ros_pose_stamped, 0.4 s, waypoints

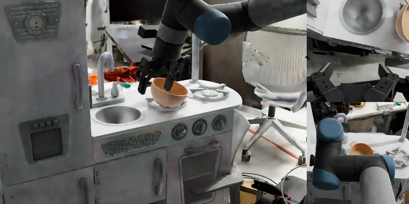R 628 9 400, 29 7 -95, -13 -98 -12, 85. Camera -196 916 835, 63 -69 -36, -74 -67 0
pose: {position: {x: 0.6275, y: 0.0091, z: 0.3996}, orientation: {x: -0.985, y: 0.074, z: -0.145, w: 0.048}}
gripper: {position: 0.0848}

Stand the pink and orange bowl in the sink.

pose: {position: {x: 0.6395, y: -0.0447, z: 0.3986}, orientation: {x: -0.921, y: 0.356, z: -0.127, w: 0.098}}
gripper: {position: 0.0850}
